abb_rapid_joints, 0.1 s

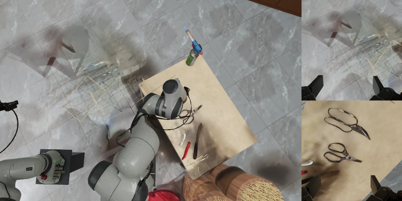R joints -45 -15 15 -141 -18 135 -82, 397 -593 267, 1 -33 -94, 89 -43 16, 88. L joints 7 -64 5 -160 2 126 8, 349 369 404, 50 2 -87, 1 -100 -1, 88. Camera 183 -395 1347, 20 1 -98, 2 -100 0
T_ROB_R: MoveAbsJ [-44.8,-15.5,15.0,-141.2,-18.5,134.6,-81.5], vmax, fine, tool0;
T_ROB_R: g_MoveTo 88.2;
T_ROB_L: MoveAbsJ [6.7,-64.0,4.9,-160.1,1.7,125.5,7.7], vmax, fine, tool0;
T_ROB_L: g_MoveTo 88.2;

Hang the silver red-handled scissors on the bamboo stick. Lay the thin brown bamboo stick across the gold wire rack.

T_ROB_R: MoveAbsJ [-51.1,-6.6,18.0,-137.3,-21.6,136.0,-94.0], vmax, fine, tool0;
